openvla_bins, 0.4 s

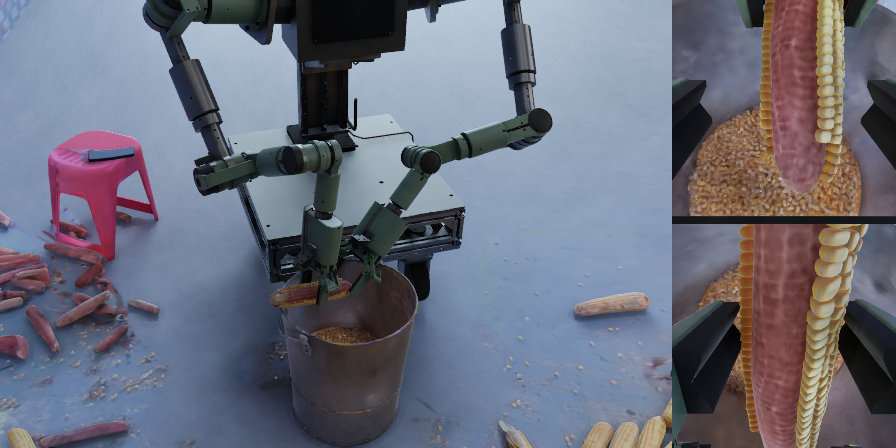R -49 150 1563, -12 86 50, -64 -45 63, 46. L 10 131 1591, -59 81 0, -63 -46 63, 71. Base. Camera 1392, 0 -83 -56

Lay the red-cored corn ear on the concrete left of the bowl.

125 130 128 121 129 125 4 117 141 128 128 128 129 102 128 128 128
